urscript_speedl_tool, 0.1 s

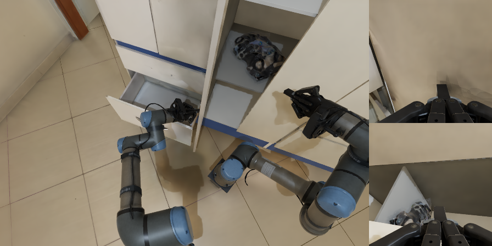R 365 536 358, -48 35 80, -11 -93 35, 1. L 78 887 469, 86 37 35, 38 0 -93, 0. Camera 1301, 0 91 41, 100 0 0

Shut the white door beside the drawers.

speedl(in_tool([0.000, 0.000, 0.000, 0.00, 0.00, 0.00]), a=5) # right
rq_move(255) # right
speedl(in_tool([0.025, 0.005, 0.057, 0.00, 0.00, 0.00]), a=5) # left
rq_move(255) # left
